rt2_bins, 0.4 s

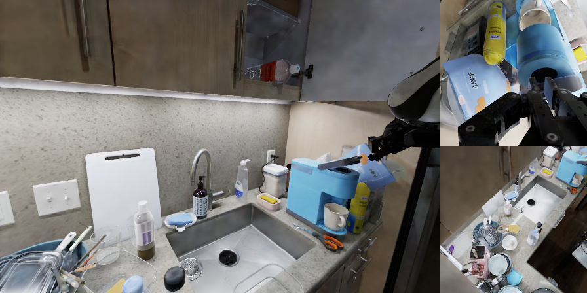R 488 -297 389, 50 -25 -83, 46 89 1, 15. Camera 165 462 540, 89 -41 -21, -41 -91 3

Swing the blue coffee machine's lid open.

0 139 123 95 130 130 130 255
